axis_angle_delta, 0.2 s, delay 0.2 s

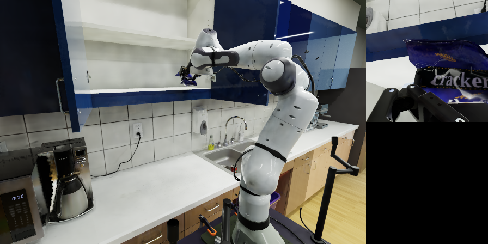R 614 -113 714, 73 -13 -67, 21 98 4, 77. Camera -344 566 720, 81 -54 -24, -56 -83 0

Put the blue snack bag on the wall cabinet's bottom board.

position: 8.3 -0.9 1.5; rotation: -0.67 0.27 0.69 3.0; gripper: 7.7
